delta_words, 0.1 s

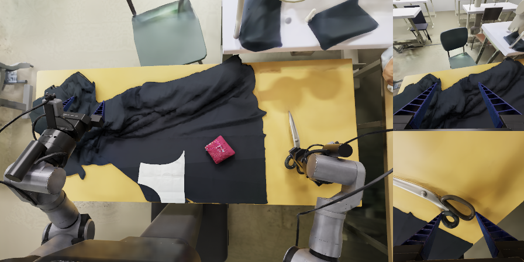R 306 932 -63, 6 100 4, 62 -1 -79, 84. L -416 717 148, 13 56 82, 99 -1 -14, 103. Camera 986, -9 99 7, 100 9 0

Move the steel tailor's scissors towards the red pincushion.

R left 64 up 6 near 11 tipaway 1 cw 1 close 40
